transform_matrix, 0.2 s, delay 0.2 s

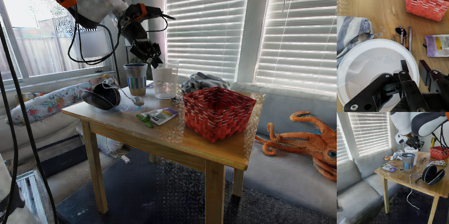R 520 82 137, 13 -70 -70, -99 -17 -1, 24. Camera 102 -429 226, 62 68 -39, 73 -68 -2
matrix: 0.109 -0.986 0.127 0.520 -0.695 -0.166 -0.699 0.082 0.711 -0.012 -0.704 0.137; gripper: 0.024

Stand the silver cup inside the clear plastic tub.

matrix: 0.122 -0.984 0.127 0.500 -0.829 -0.171 -0.533 0.128 0.546 -0.041 -0.837 0.161
